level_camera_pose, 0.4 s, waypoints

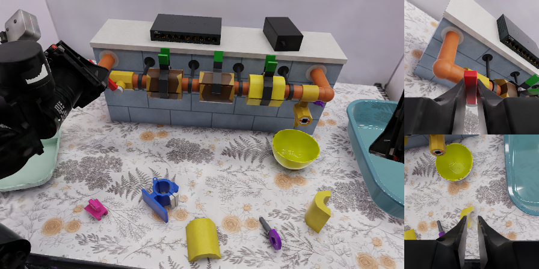R 290 294 292, 5 60 80, 98 13 -17, 16. L -188 284 462, 2 3 100, 80 -60 0, 14. Camera 519, 3 69 72, 100 -4 0
R573573323505560580598513483016 L453571365502503600580440500014

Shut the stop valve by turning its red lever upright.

R573573323505560580598513483017 L461568365507502600600499493000
